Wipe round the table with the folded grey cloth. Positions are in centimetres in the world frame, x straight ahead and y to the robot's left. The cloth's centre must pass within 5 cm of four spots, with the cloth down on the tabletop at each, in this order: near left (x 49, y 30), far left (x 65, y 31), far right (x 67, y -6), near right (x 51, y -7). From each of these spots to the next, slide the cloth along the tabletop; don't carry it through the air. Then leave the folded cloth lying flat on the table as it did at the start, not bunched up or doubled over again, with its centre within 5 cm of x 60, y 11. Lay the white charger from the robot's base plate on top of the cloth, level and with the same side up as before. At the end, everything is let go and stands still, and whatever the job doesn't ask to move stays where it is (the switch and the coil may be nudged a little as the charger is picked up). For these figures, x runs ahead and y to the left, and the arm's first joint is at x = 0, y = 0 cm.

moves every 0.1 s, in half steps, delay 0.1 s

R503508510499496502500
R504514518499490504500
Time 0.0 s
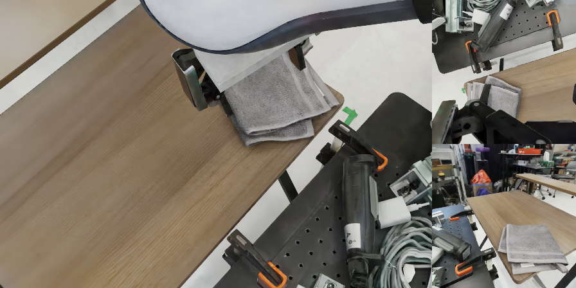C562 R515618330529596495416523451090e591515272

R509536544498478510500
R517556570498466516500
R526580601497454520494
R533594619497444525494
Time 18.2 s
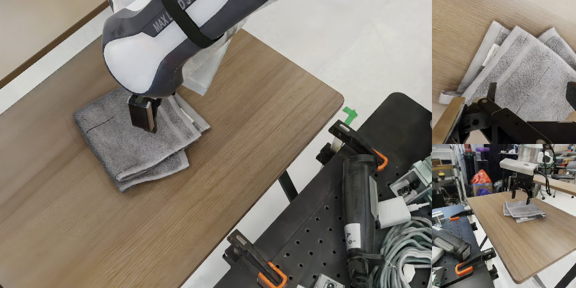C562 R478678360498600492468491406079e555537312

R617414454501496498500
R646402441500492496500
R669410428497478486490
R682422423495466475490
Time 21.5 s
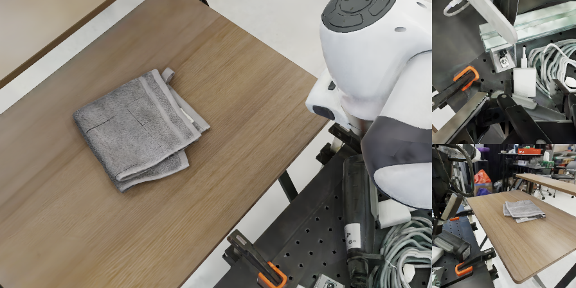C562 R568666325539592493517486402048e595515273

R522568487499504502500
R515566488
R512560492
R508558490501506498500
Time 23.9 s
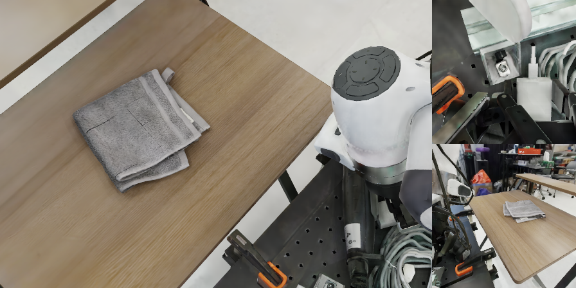C562 R572687322538592494516487402048e582520298

hold
hold
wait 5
R500496500500500500460
R500496500500500500460
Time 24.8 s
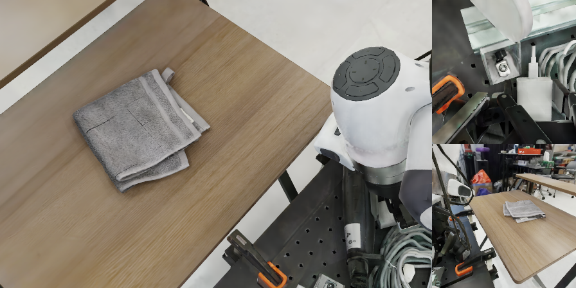C562 R572687322538592494516487402046e582520298

R500496500500500500460
R501496498500500500464
R501496498500500500464
R501498498500500500464
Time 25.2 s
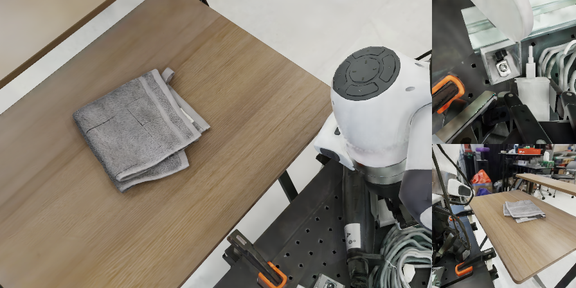C562 R572687322538592494516487402036e582520298

hold
R503498497
R503498497
hold
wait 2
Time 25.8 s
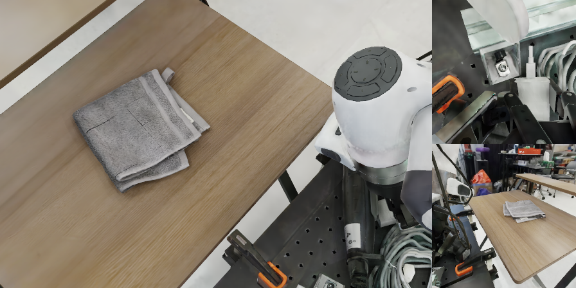C562 R572687322538592494516487402036e582519297

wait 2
R506496500
R511492500
R518486498
R524482498499498497490
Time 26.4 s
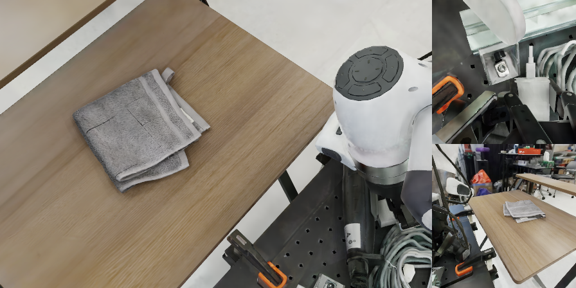C562 R572686321537593494515487402036e583519296

R528476500498498495490
R532472501496500492490
R531460503495500490490
R523452502493498489490
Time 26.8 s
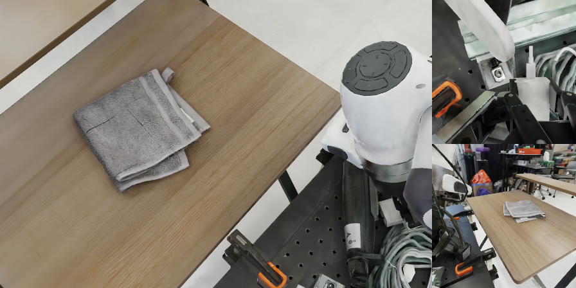C562 R574684321538592493515486402036e585518292

R512446502493498489490
R504442501493496489490
R482432504497496490490
R460424509498496493490
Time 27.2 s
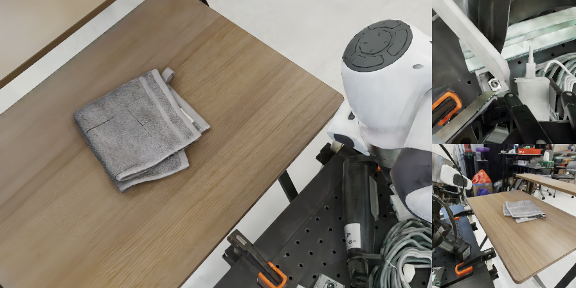C562 R577677321542590489513482403036e589516284

R432410515500496496490
R413400521
R392410532
R377426544500496500490
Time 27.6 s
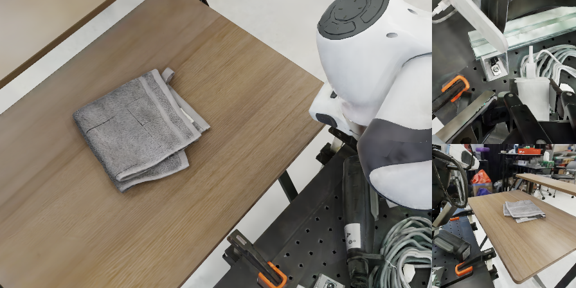C562 R568666323543589489513482403036e592515276

R360458557500496500490
R345484566
R335506571497498497490
R327522575495502496490
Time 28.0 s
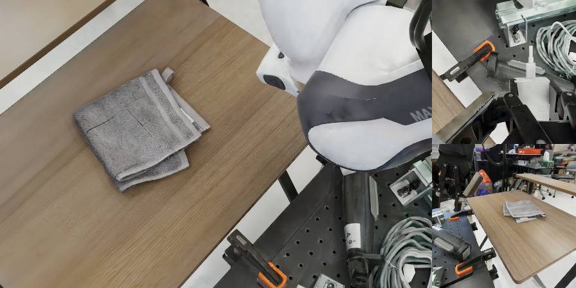C562 R550656331540592494517486402036e590515277

R325532576495504496490
R322534577496506494490
R321536579496506494490
R321534581498506493490
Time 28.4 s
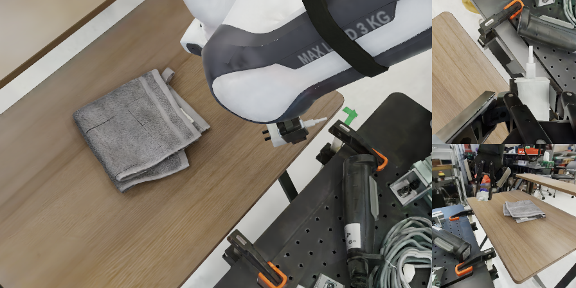C562 R526656342537593494518486403036e577519291

R322536583500504494490
R324538584500504494490
R335548582503504492490
R347556580503504492490
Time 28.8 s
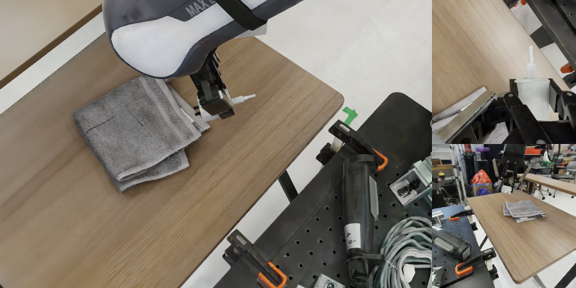C562 R501657352534594493518486403036e563528304

R362572573503504491490
R374584569503504491490
R390598562504504489490
R402608557504504489490
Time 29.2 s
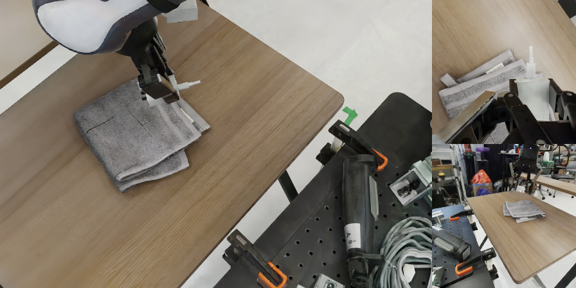C562 R482662361533594492518486403036e551541313

R426600545505502487490
R446588537505502487490
R469566527507502488490
R483546522509502488490
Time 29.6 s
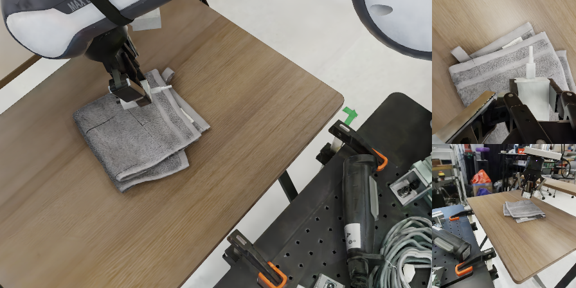C562 R471672366533594491517484403036e543554319

R494532517509502488490
R500524513509502488490
R503524510509502488490
R504528508509502488490
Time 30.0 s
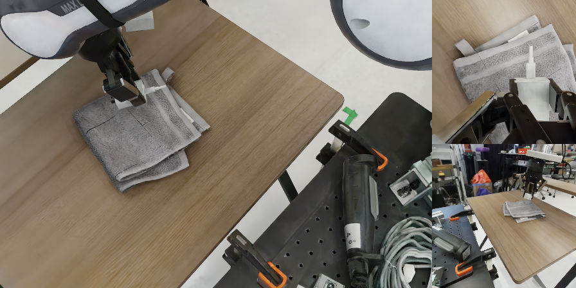C562 R469674367533594491517485403036e541558320

R502528505506502489490
R500522504505500493490
R499512504
R500500504
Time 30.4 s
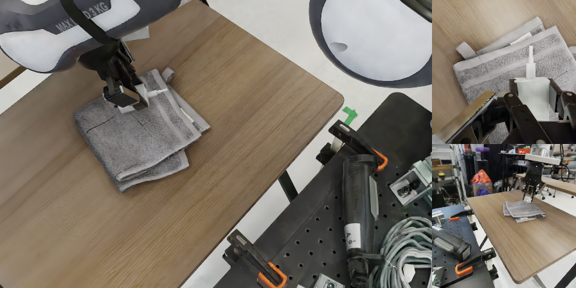C562 R470678368538592494516487402036e538561319

R501494503
R504492501
R503494499
R503496497
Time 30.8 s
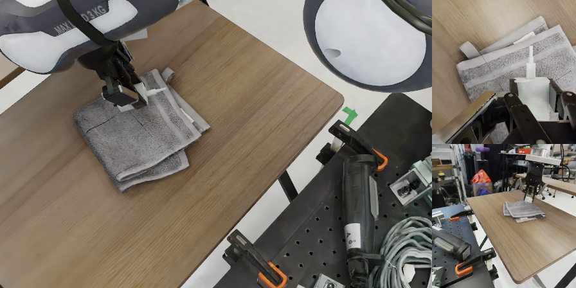C562 R469678369538592495516488402036e537562319

R504496495
R504496495
R504496495
R504496495
R504496495
R504510495
R504520495
R504528495
R501528498
R497530501
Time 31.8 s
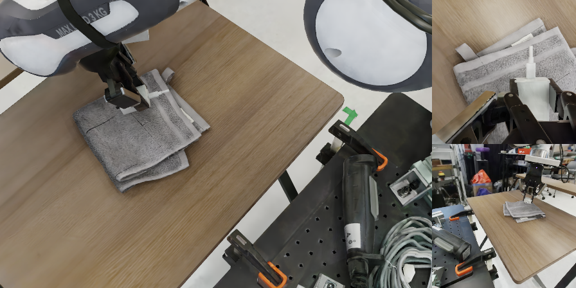C562 R470679368539592494516487402036e538562319

R492532504
R492532505
R489536507
R486538508
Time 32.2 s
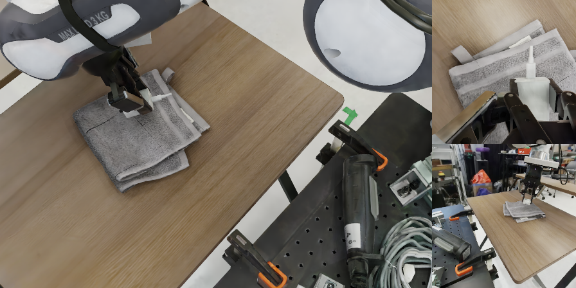C562 R472680367540591493516486402036e537562319

R486536508502500505490
R486532510502500507490
R485528512502500505490
R485524512502502505490
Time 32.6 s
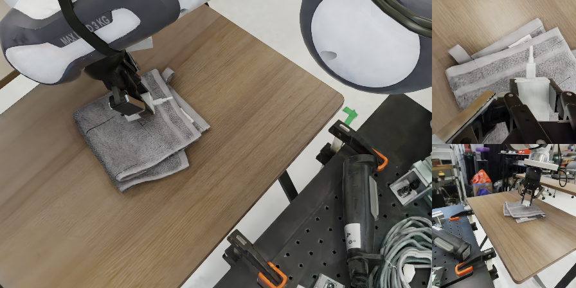C562 R472682367540591493516486402036e537563319

R485522512502500505490
R483522511502500505490
R486520510
R489514507
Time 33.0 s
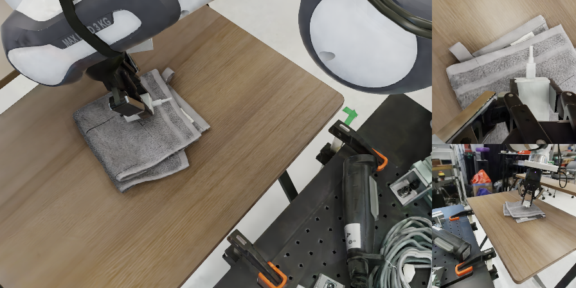C562 R471683367539592493516486402036e537564320

R493506506
R494500504
R497498503
hold
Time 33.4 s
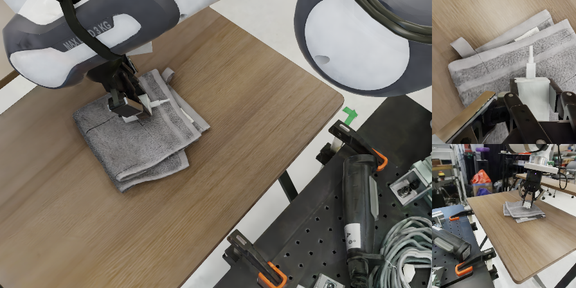C562 R470685368538592494516487402036e537565320

hold
R501500498500500500517
R501500498500500500517
R501500498500500500517
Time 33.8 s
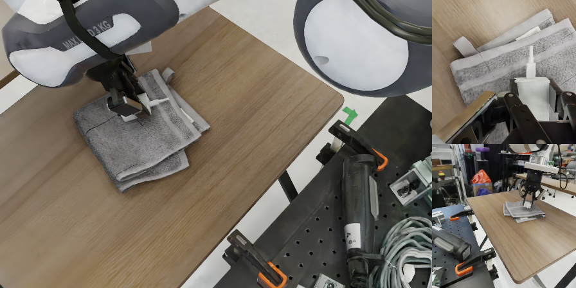C562 R470685368538592494516487402040e537565320

R501500498500500500510
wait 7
R501482498
R501464498
R498440499
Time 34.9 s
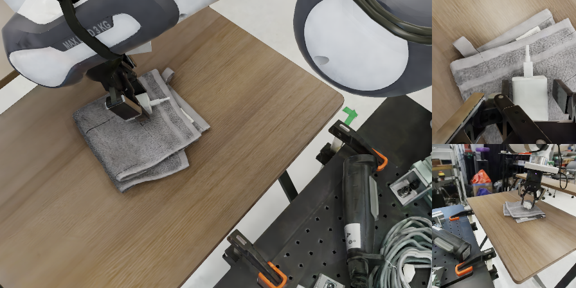C562 R470685368538592494516487402053e537565320

R496416499
R495388496499500497527
R496366494497500497527
R496374492497500497534
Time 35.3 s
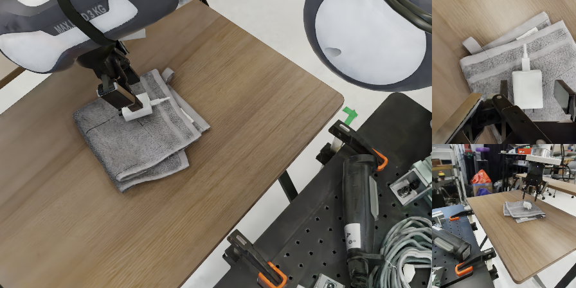C562 R467675369536593496516489402061e538562319

R496388492495500496524
R502428488495500496514
R507460488492500497500
R509482486492500497500
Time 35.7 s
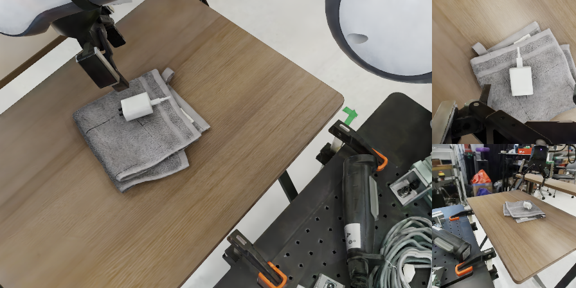C562 R466661370536593497516491402090e539557317

R510490485492500497500
R510490485492500497500
R510490485492500497500
R507490488492498497500
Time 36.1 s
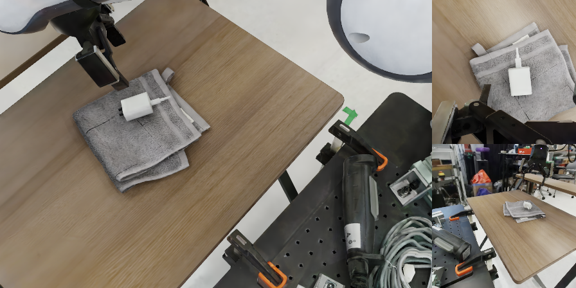C562 R466661370537593496515490402090e540557317

R505490493
R501490496
R500492500
R499494502
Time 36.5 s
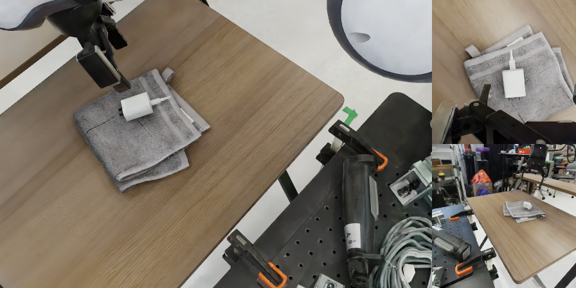C562 R467660368538592493515487402090e540556317

hold
hold
hold
hold
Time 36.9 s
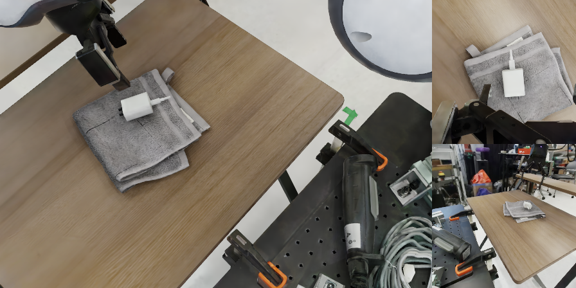C562 R467659368538592493516487402090e540556317

hold
hold
hold
hold
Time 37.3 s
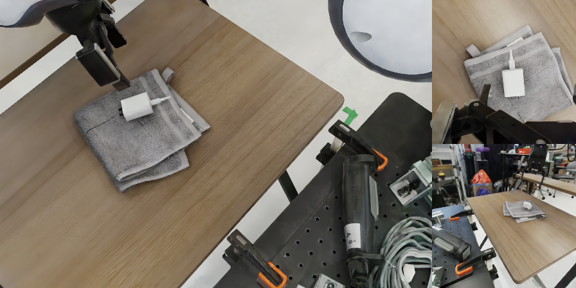C562 R467659368538592493516487402090e540556317

hold
hold
hold
hold
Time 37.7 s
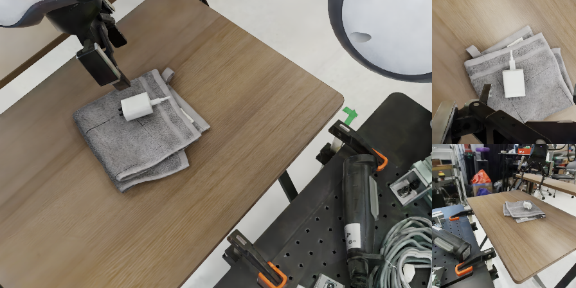C562 R467659369538592494516487402090e540556317

hold
hold
hold
hold
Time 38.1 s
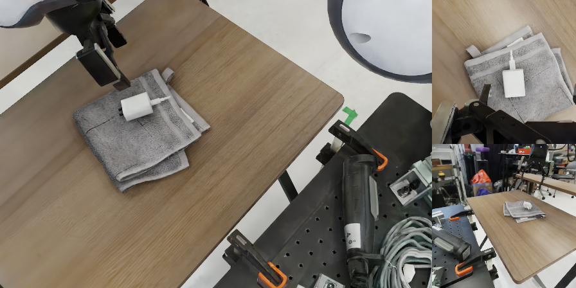C562 R467659369538592494516487402090e540556317

done
